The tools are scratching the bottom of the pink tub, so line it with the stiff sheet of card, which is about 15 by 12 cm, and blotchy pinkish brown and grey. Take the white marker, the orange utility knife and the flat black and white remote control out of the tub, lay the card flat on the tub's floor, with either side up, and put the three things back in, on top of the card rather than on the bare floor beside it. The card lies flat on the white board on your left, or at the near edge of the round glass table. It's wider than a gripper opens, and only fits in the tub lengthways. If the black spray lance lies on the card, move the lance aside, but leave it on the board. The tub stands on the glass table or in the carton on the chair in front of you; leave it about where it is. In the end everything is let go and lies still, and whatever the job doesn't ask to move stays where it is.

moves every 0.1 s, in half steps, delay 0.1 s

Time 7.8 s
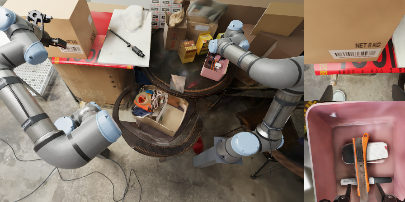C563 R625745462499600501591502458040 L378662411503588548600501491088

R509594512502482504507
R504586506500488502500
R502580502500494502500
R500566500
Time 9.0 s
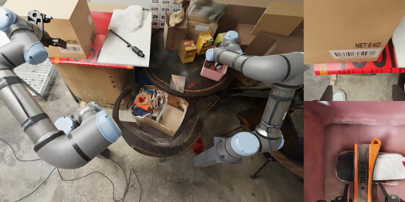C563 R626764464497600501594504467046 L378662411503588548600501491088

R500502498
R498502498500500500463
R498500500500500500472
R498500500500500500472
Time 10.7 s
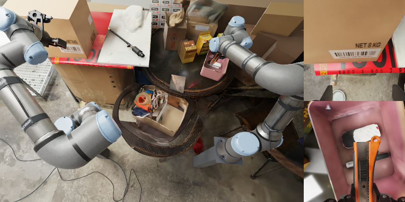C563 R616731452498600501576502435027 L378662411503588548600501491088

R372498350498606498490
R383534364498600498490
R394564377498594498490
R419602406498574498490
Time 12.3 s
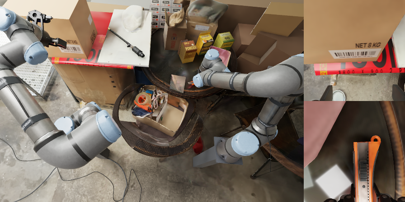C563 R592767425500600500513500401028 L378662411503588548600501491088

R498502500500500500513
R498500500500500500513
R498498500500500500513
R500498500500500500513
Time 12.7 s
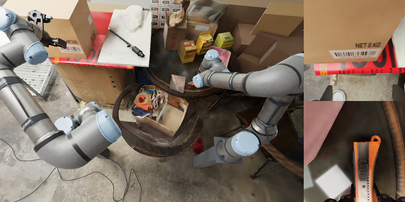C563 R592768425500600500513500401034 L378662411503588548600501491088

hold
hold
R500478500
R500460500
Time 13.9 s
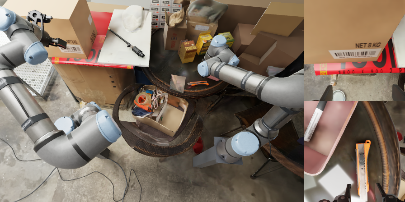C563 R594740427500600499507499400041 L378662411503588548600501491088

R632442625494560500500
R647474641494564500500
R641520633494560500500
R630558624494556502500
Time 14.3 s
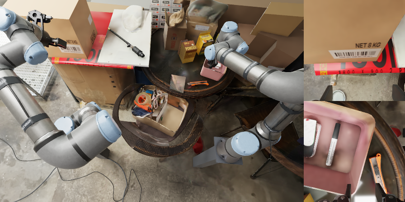C563 R608731441500600497484497401041 L378662411503588548600501491088

R601584595496544502500
R576598568496534500500
R548578544498522500500
R529556525500514500500
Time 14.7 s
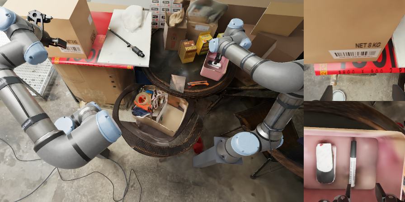C563 R621739454498600495465495406041 L378662411503588548600501491088

R517532513500508500500
R508518508
R506510504
R504506502
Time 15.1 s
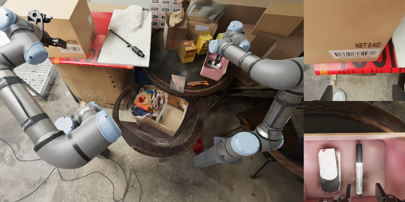C563 R624744456498600495461495408041 L378662411503588548600501491088

R502504500
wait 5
R500526498
R500554496
R498582494
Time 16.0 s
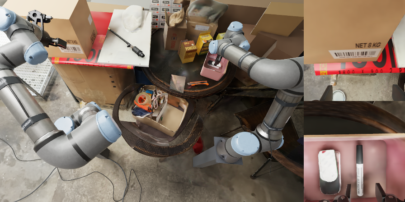C563 R624746456498600495461495408041 L378662411503588548600501491088

R498600494
R498600496
R498594496
R498578498
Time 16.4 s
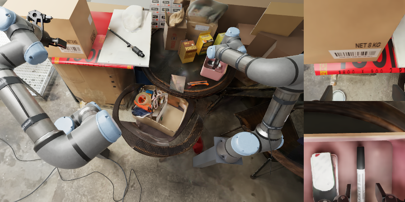C563 R624756455498600495461495408041 L378662411503588548600501491088

R498564498
R498546500
R498534500
R498522500
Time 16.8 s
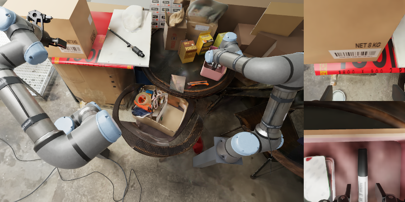C563 R624764455498600495461495408041 L378662411503588548600501491088

R498514500
R498506500500498500460
R498502500500498500460
R498500500500498500460
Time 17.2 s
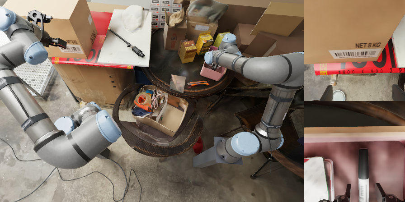C563 R624766455498600495461495408041 L378662411503588548600501491088

hold
R498498500500500500469
R498498500500500500485
R500498500500500500485
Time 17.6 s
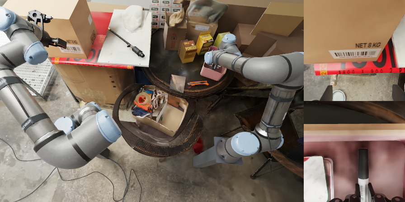C563 R624767455498600495461495408015 L378662411503588548600501491088

R500498500500500500485
hold
R500486500
R500472500
R500440502
R500410502
R500376502
R500352502
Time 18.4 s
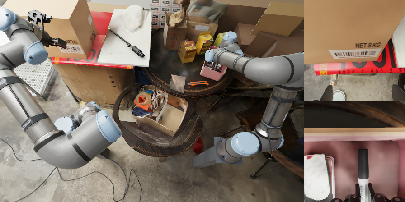C563 R624761455498600495461495408015 L378662411503588548600501491088

R486334503502494500490
R472326503502490500490
R434338505502480500490
R402354507504470500490
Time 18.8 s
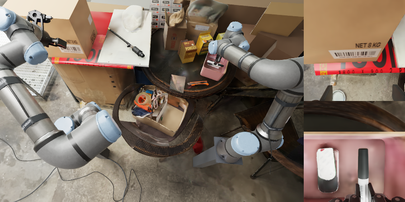C563 R622742455498600495463495407015 L378662411503588548600501491088

R362392509504464500490
R332424510504460500490
R308454512504458500490
R294474512504456500490
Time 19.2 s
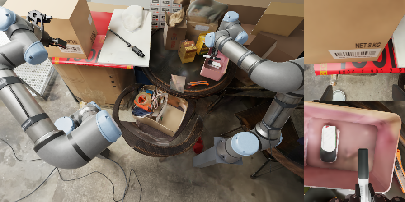C563 R608728456499600496476496403015 L378662411503588548600501491088

R286488513504456500490
R282496513504456500490
R288514513504456500490
R294530512504458500490
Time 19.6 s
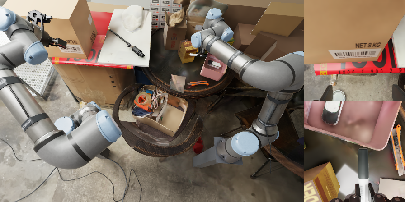C563 R582726458499600498494498400015 L378662411503588548600501491088

R322566511504462500490
R346598510504466500490
R390626508504474500490
R424646506502482500490
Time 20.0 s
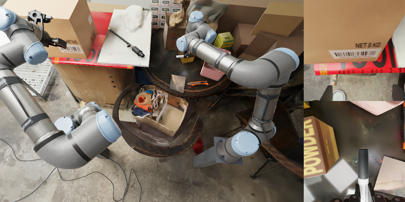C563 R560732459500600499510499401015 L378662411503588548600501491088

R456654502502488498490
R476656501500494498490
R490640501
R496626500
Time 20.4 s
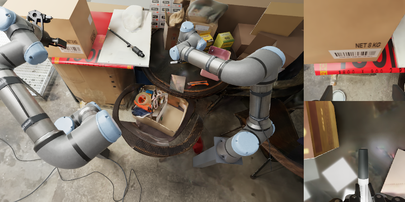C563 R553750460500600500516500401015 L378662411503588548600501491088

R500602500
R500582500
R500560500
R500544500
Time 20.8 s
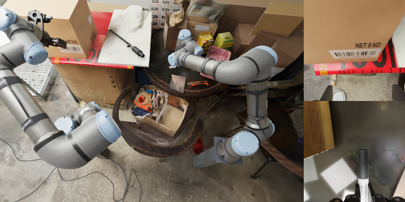C563 R553762460500600499516499401015 L378662411503588548600501491088

R500530500
R502518500
R502510500500500500519
R502506500500500500519
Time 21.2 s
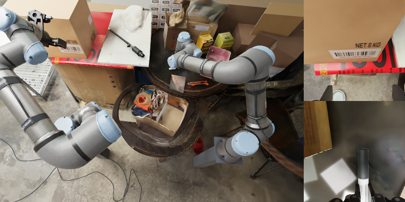C563 R553766460500600499516499401015 L378662411503588548600501491088

R502504500500500500519
R502504500500500500519
R502502500500500500517
hold
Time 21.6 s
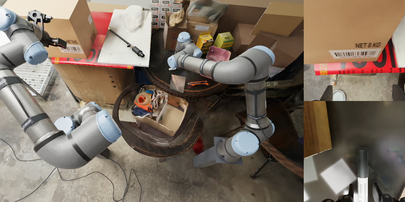C563 R553767460500600499516499401033 L378662411503588548600501491088

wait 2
R500482502
R500466502
R500428500
R498392502
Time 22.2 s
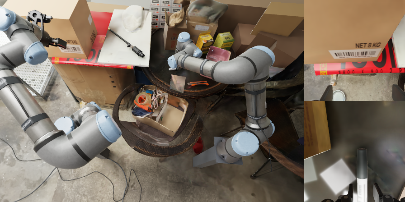C563 R553766459501600499516499401034 L378662411503588548600501491088

R502362502
R506340502502502500500
R530332504504510500500
R554330507506518500500
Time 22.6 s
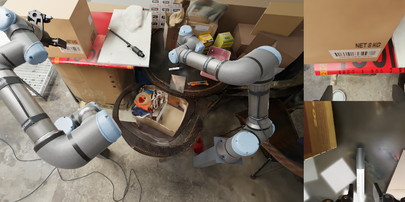C563 R553752460501600499516499401034 L378662411503588548600501491088

R597354513508528500536
R631378517508534500536
R663414522508538500536
R687446523508540500536
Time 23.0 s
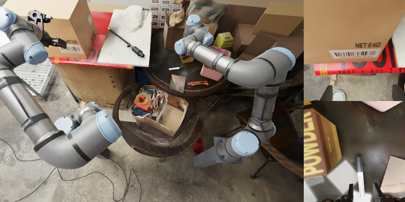C563 R563734461501600502507502400038 L378662411503588548600501491088

R703468524508540500526
R712482525510540499510
R716488527510540499500
R718492527510540499500
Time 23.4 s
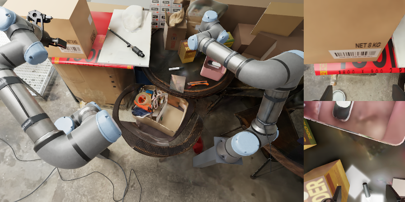C563 R586730464502600505490505401070 L378662411503588548600501491088

R712506525510540499500
R707520524510540499500
R683552521508538498500
R661580518508534498500
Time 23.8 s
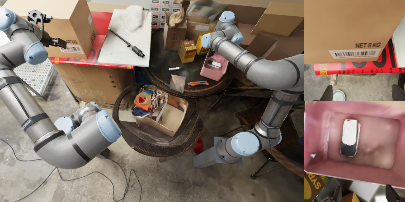C563 R612731468503600508474509404070 L378662411503588548600501491088

R621592514506526498500
R587598510504520500500
R554574505502512500500
R530548502502508500500
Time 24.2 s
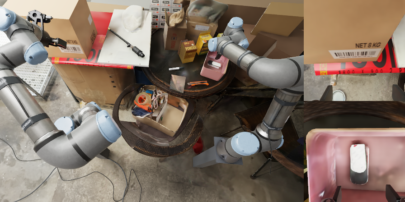C563 R628741469505599511463512408070 L378662411503588548600501491088

R516526501
R508512502
R504506500
hold
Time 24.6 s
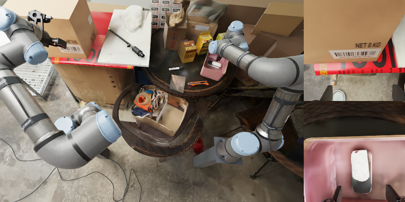C563 R631745470505599511460512409070 L378662411503588548600501491088

hold
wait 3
R498526502494500502500
R500554504490498504500
R500582504488498507500
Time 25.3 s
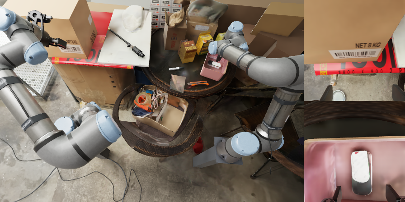C563 R631746470505599511460512409070 L378662411503588548600501491088

R500600506488498507500
R500598504490500504500
R498592504494500502500
R498576502
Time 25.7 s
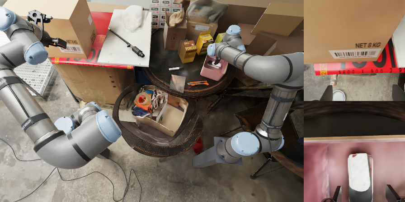C563 R631757470503600506460506408070 L378662411503588548600501491088

R498562502
R498546500
R498534500
R498522500
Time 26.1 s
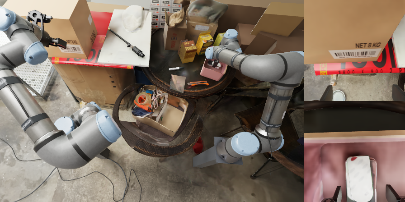C563 R631765470503600505460506408070 L378662411503588548600501491088

R498514500
R498506500500500502460
R498502500500500502460
R498500500500500502460
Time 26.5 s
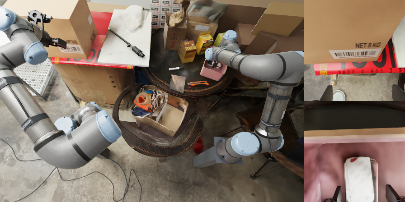C563 R631767470503600505460506408070 L378662411503588548600501491088

hold
R500498500500500500460
R502498500500500500460
R502498500500500500460
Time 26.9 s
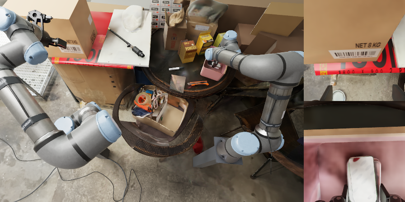C563 R631767470502600505460505408049 L378662411503588548600501491088

R502486500500500500460
R500474500
R500444500
R500412502
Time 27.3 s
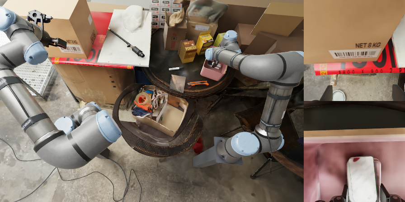C563 R631766470502600505460505408049 L378662411503588548600501491088

R498380502
R498356502
R488340497500488500490
R478328493500478498490
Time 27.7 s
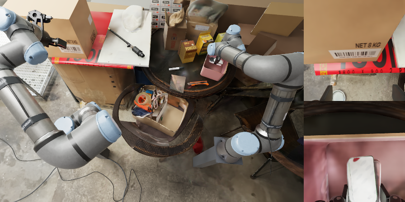C563 R631754470502600505460505408049 L378662411503588548600501491088

R445340479498456498490
R416354468498438498490
R380392454496422498490
R351424443496410500490
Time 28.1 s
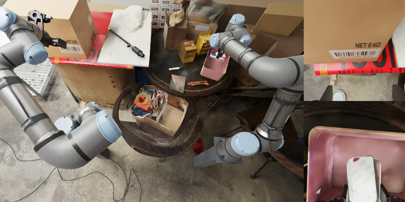C563 R626736468502600504475504403049 L378662411503588548600501491088

R328454435496404500490
R316474427496400500490
R316502425496400500490
R320522427496402500490
